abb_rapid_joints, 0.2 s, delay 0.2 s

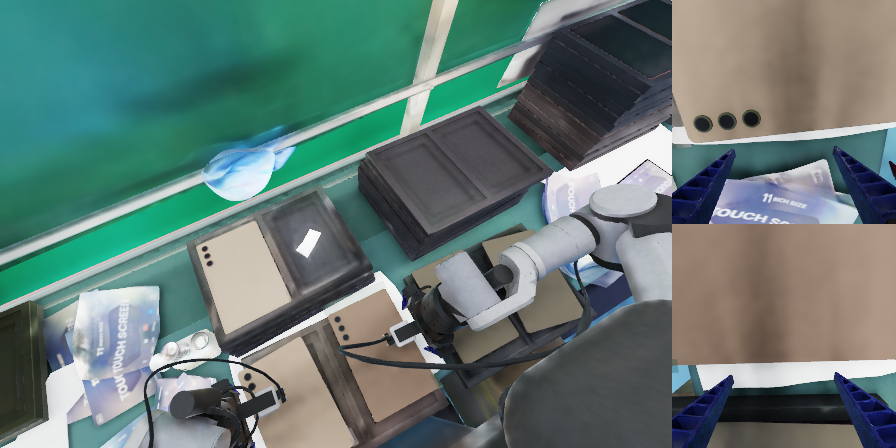R joints -57 -57 79 -129 127 -70 91, 220 -119 53, 1 20 -98, 100 -4 0, 101. L joints -8 74 -28 -121 64 70 142, 234 317 53, -1 -13 -99, -100 4 0, 100. Camera 195 115 868, 40 -21 -89, -47 -88 0
T_ROB_R: MoveAbsJ [-56.5,-56.9,78.9,-128.7,126.9,-70.3,91.2], vmax, fine, tool0;
T_ROB_R: g_MoveTo 101.5;
T_ROB_L: MoveAbsJ [-8.0,74.4,-27.8,-120.6,64.1,70.0,142.0], vmax, fine, tool0;
T_ROB_L: g_MoveTo 100.3;

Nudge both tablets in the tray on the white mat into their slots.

T_ROB_R: MoveAbsJ [-56.9,-54.7,80.6,-126.9,127.9,-69.6,92.0], vmax, fine, tool0;
T_ROB_R: g_MoveTo 101.7;
T_ROB_L: MoveAbsJ [-10.8,74.6,-32.6,-120.0,63.0,68.0,140.1], vmax, fine, tool0;
T_ROB_L: g_MoveTo 101.8;
